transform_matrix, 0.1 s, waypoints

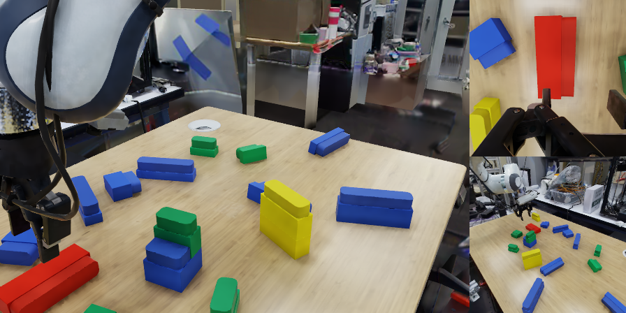R 508 355 119, 13 2 -99, -99 -11 -13, 62. Camera 44 475 432, 63 -64 -44, -72 -70 0
matrix: 0.111 -0.985 0.132 0.508 -0.994 -0.109 0.021 0.355 -0.006 -0.133 -0.991 0.119; gripper: 0.062

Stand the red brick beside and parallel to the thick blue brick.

matrix: 0.153 -0.968 0.201 0.532 -0.988 -0.150 0.031 0.387 0.001 -0.203 -0.979 0.097
